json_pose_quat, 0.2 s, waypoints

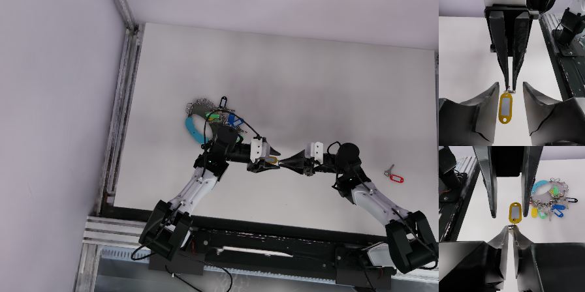R 268 1 165, -1 100 -10, 100 1 -1, 2. L 267 31 194, 1 -99 -11, -100 -1 3, 33. Camera 11 173 1369, 23 3 -97, 11 -99 0
{"right": {"position": [0.268, 0.001, 0.165], "rotation": [0.480, -0.525, -0.522, -0.471], "gripper": 0.002}, "left": {"position": [0.267, 0.031, 0.194], "rotation": [0.476, 0.538, -0.516, 0.467], "gripper": 0.033}}

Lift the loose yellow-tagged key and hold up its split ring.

{"right": {"gripper": 0.000}, "left": {"position": [0.271, 0.031, 0.194], "rotation": [0.471, 0.542, -0.513, 0.471], "gripper": 0.034}}
